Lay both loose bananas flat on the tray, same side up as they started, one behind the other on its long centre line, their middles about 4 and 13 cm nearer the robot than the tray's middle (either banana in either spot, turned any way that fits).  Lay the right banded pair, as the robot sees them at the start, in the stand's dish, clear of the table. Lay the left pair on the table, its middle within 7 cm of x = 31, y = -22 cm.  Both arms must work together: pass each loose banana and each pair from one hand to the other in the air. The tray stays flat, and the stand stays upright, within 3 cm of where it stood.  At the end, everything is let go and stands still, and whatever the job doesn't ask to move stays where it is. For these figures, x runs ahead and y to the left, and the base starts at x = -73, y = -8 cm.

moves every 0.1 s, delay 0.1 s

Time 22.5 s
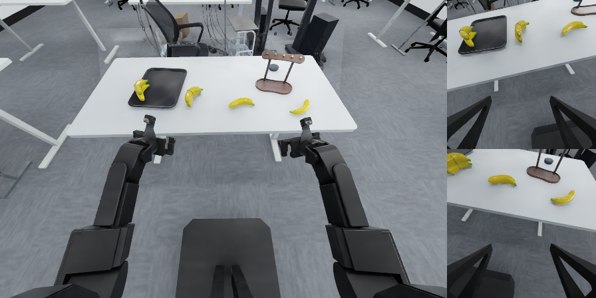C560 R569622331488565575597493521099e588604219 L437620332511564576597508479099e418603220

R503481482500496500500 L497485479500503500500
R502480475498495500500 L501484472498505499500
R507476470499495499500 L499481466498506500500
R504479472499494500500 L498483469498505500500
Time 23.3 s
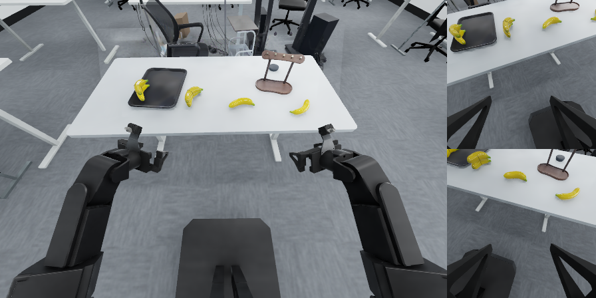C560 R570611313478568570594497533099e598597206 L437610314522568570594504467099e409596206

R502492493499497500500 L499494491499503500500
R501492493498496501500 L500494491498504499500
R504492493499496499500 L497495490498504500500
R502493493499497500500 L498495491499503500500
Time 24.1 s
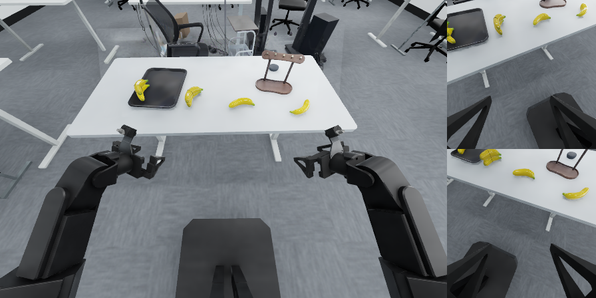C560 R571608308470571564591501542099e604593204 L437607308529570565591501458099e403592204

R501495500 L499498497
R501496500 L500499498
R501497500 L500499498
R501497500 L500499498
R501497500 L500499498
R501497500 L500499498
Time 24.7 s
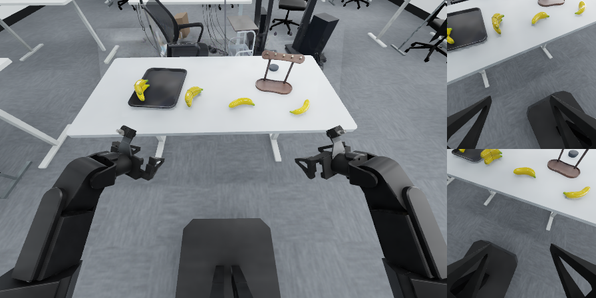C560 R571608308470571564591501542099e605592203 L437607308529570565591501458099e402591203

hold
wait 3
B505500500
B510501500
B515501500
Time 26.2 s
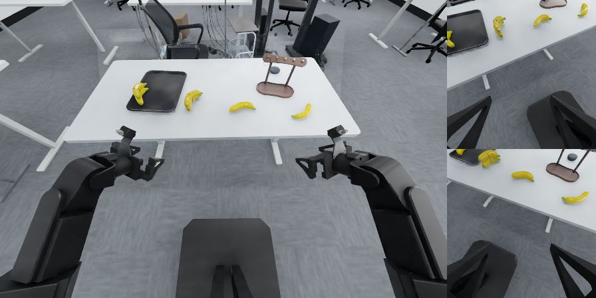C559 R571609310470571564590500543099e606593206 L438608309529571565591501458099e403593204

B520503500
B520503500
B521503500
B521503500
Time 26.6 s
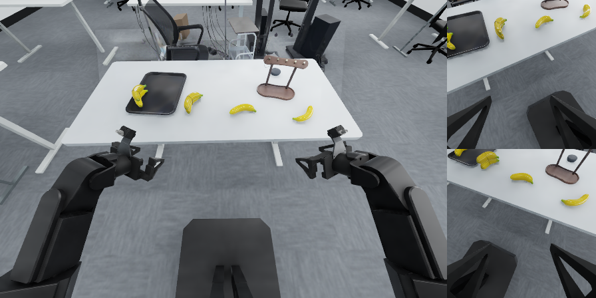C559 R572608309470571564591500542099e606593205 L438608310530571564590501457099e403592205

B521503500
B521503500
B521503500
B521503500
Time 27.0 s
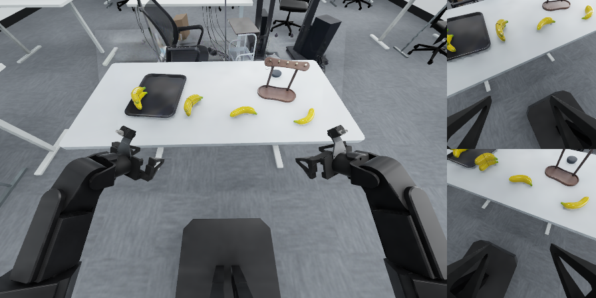C560 R570609313470571564591500543099e605594209 L437609312529571565591501458099e402593208

B521503500
B521503500
B520503500
B520503500
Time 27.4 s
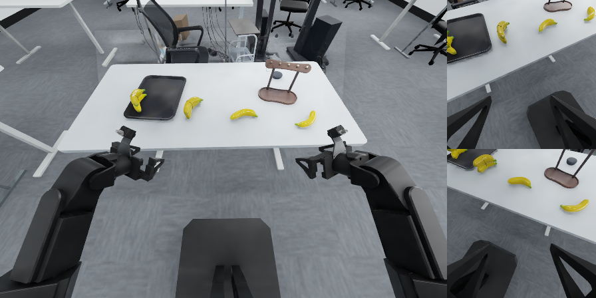C560 R569603308470571564590500543099e604587203 L435602307529571565591501458099e401586202

B520503500
B520503500
B521503500
B521503500
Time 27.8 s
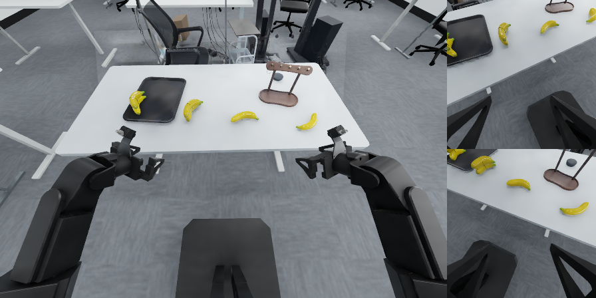C559 R572607310470571564590500543099e607592206 L439607309529571565591501458099e404591204

B521503500
B521503500
B521503500
B521503500
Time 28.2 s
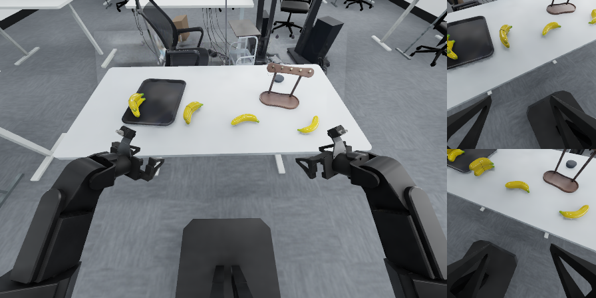C560 R569607314469571563590500543099e604592210 L435606312529571565591501458099e401591208

B520503500
B520503500
B520503500
B520503500
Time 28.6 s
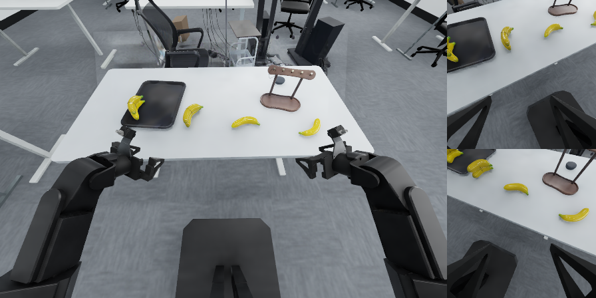C560 R574610307470571564591500542099e608594203 L441609308530571564590501457099e405594204

B521503500
B521503500
B521503500
B521503500
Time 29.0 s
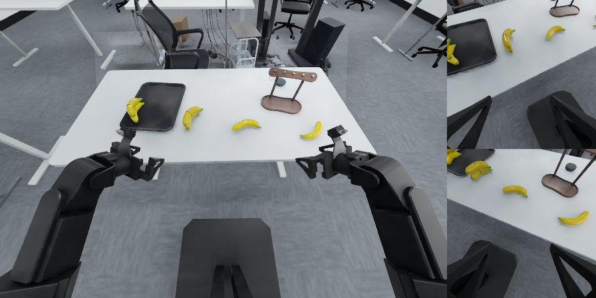C560 R571607310470571564591500542099e606592205 L438607309529571565591501458099e403591204

B521503500
B521503500
B521503500
B521503500
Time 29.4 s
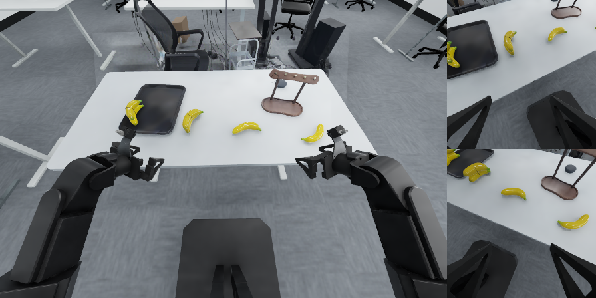C560 R576607308470571564591500542099e611592204 L443607308529571564590501457099e408591203

B520503500
B520503500
B520503500
B520503500
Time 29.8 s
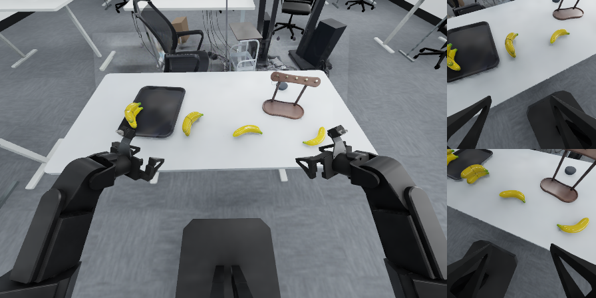C559 R571606312470571564591500542099e606591208 L438606312529571565591501458099e403590208

B521503500
B521503500
B521503500
B521503500
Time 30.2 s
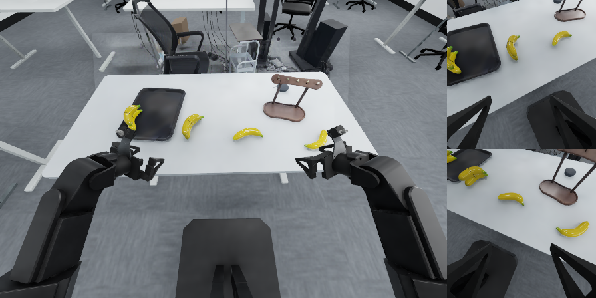C560 R579610309469571563590500543099e614594205 L446609308529571565591501458099e411593203

B521503500
B521503500
B520503500
B520503500
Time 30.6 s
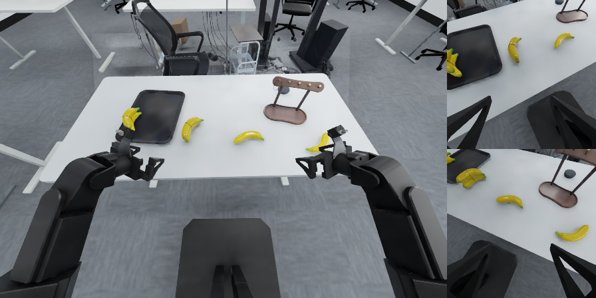C559 R571608309470571564591500542099e605592205 L438607310530571564590501457099e402591205

B520503500
B521503500
B521503500
B521503500
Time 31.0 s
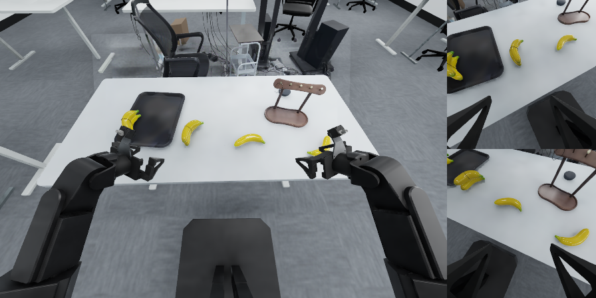C560 R572608308471571564591500541099e605592203 L438607309530571564590501457099e403591205

B521503500
B521503500
B520503500
B520503500
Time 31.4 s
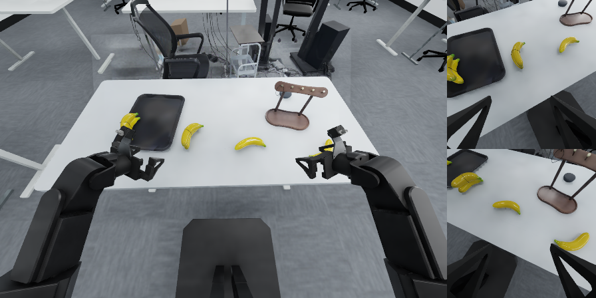C560 R575608310470571564591500542099e609593206 L441608310530571564590501457099e406592205

B520503500
B520503500
B521503500
B521503500
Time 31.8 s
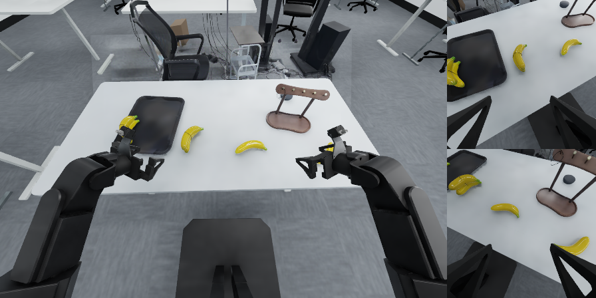C560 R572607311470571564590500543099e607592207 L438607310529571565591501458099e404591205

B521503500
B521503500
B521503500
B521503500
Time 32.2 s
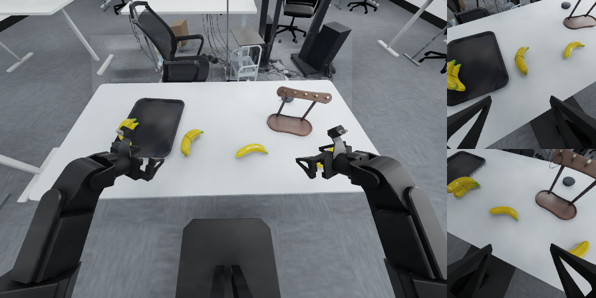C559 R574607311470571564591500542099e608592207 L440607311530571564590501457099e405591207

B521503500
B520503500
B520503500
B520503500
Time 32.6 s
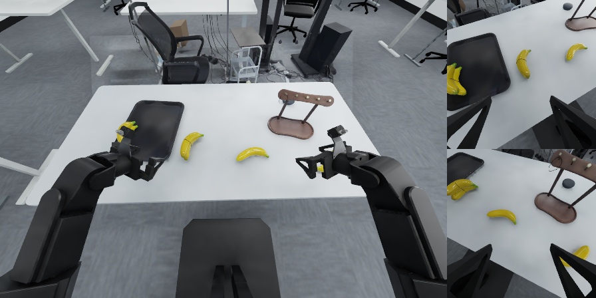C560 R573608310469571563590500543099e608593206 L439608309529571565591501458099e405592204

B520503500
B521503500
B521503500
B521503500
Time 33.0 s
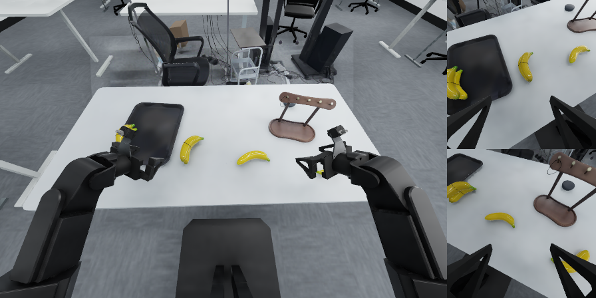C559 R573608310470571564591500542099e608593205 L440607309529571564591501458099e405592205

B521503500
B521503500
B520503500
B520503500
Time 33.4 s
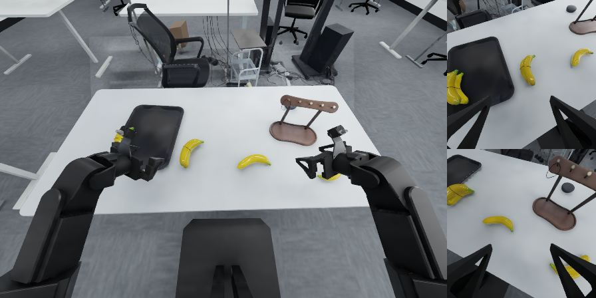C559 R572608310470571564591500542099e606593205 L438608309529571565591501458099e403592205

B520503500
B521503500
B521503500
B521503500
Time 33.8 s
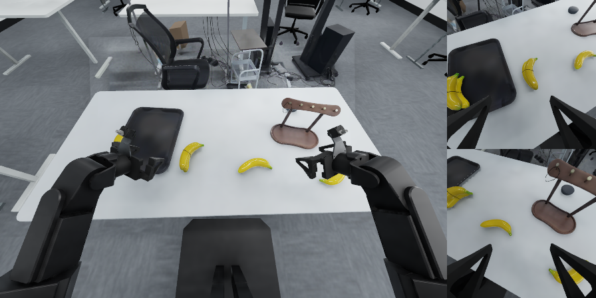C559 R572607310470571564590500543099e607592206 L438607309529571565591501458099e404591204

B521503500
B521503500
B520503500
B520503500
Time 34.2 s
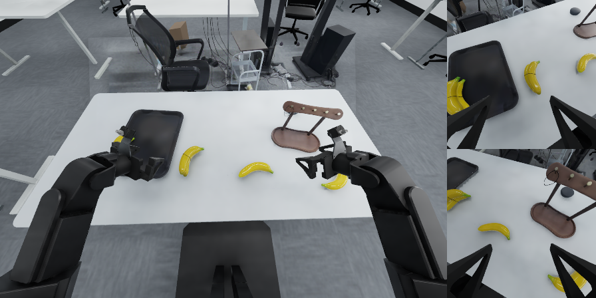C559 R567605309469571563590500543099e603590206 L434605308529571565591501458099e400589203

B520503500
B520503500
B521503500
B521503500
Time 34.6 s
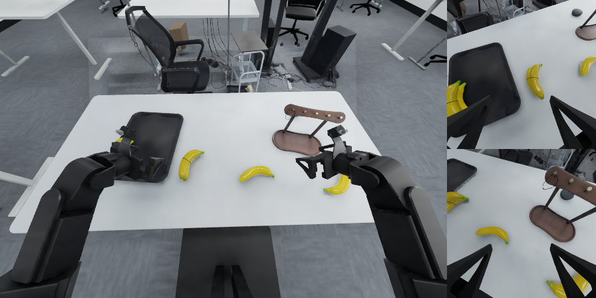C559 R571607309470571564590500543099e606592205 L438607308529571565591501458099e403591204

B521503500
B521503500
B521503500
B521503500
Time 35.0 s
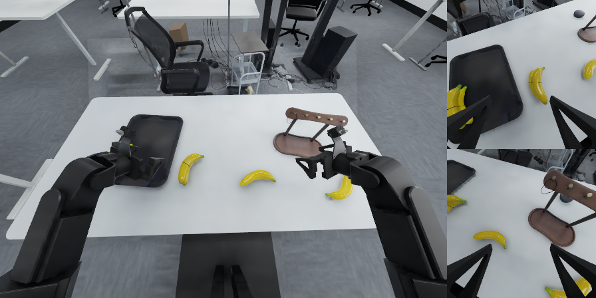C560 R571606305470571564591500542099e606590201 L438605305529571564591501458099e403590200

B521503500
B520503501
B520503500
B520503500
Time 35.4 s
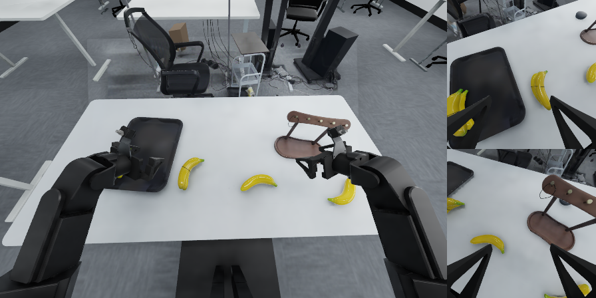C560 R569607310469571563590500543099e604592206 L435607308529571565591501459099e402591203

B520503500
B521503500
B521503500
B521503500
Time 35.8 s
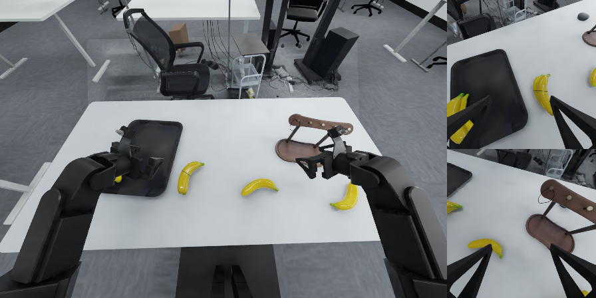C559 R572611305470571564591500542099e606596201 L438611304529571565591501458099e403595200

B521503500
B521503500
B521503500
B520503500
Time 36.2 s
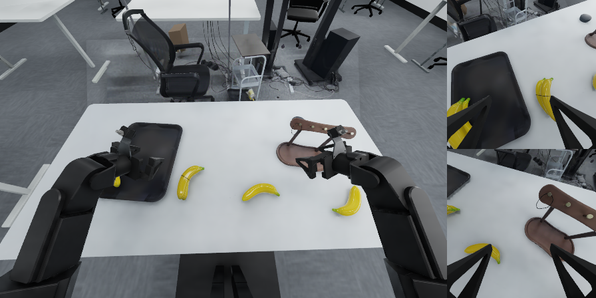C560 R572612310469571563590500543099e607597206 L438612309529571565591501458099e404596204

B520503500
B520503500
B520503500
B516502500
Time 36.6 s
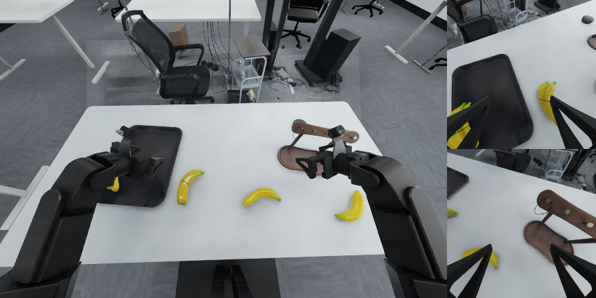C560 R575607305470571564590500543099e610592201 L442607305529571565591501458099e407591200

B511502500
B506502500
hold
hold
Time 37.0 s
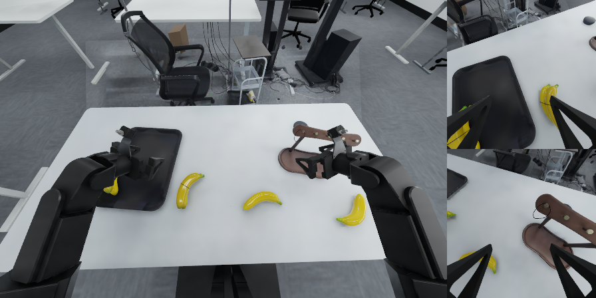C560 R569604305469571563590500543099e604589201 L435604303529571565591501458099e401588198

hold
L494501498499492500478
L488503495498484499478
L482503489499481498489
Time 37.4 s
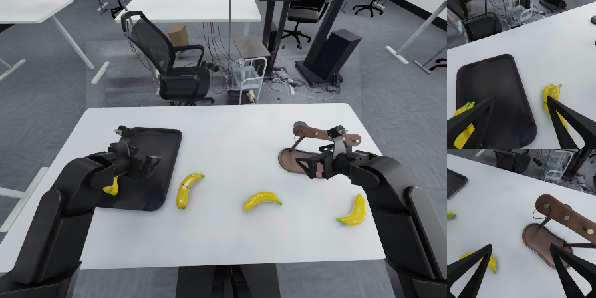C560 R569604305469571563590500543099e604589201 L431604303521572567595501469076e403589197

L476506485498482498500
L480504489499488500500
L479504490500490500500
L474506487499489499500
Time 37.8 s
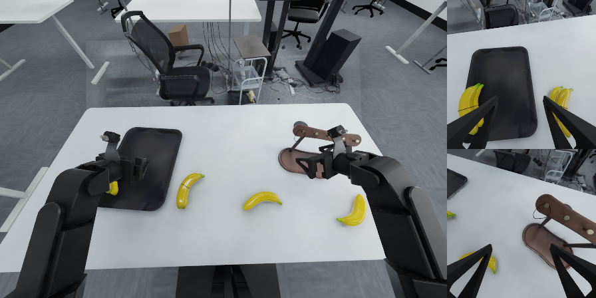C560 R569604305469571563590500543099e604589201 L423606299508572569599500488076e409590190

L467510484498487499500
L467512485498487499500
L466516485497486499500
L465519484496486499500
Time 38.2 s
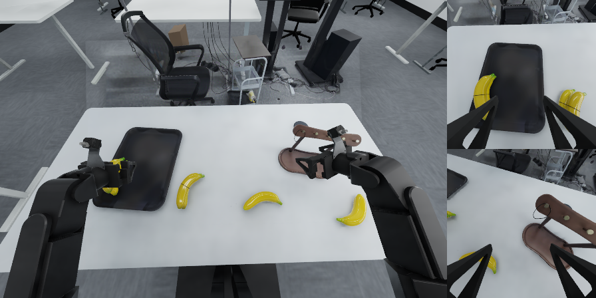C560 R569604305469571563590500543099e604589201 L410608294497573568600500505076e411589185

L477515488497491499500
L476515488498490499500
L470517487498488499500
L464522484496486499500
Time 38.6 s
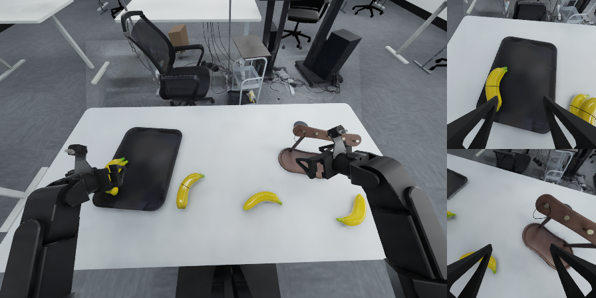C560 R569604305469571563590500543099e604589201 L397612290486574566598499521076e412589182

L476518488496490499500
L480517490497490499500
L480518492498489499500
L479519492498489498500
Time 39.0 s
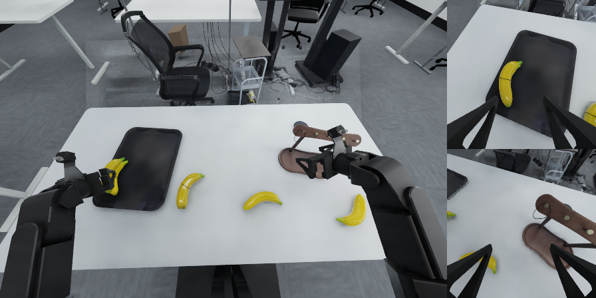C560 R569604305469571563590500543099e604589201 L390617287479575562595500532076e414589181

L482516494498490498500
L489509498499494499500
L494509501500494499500
L494511500499493499500
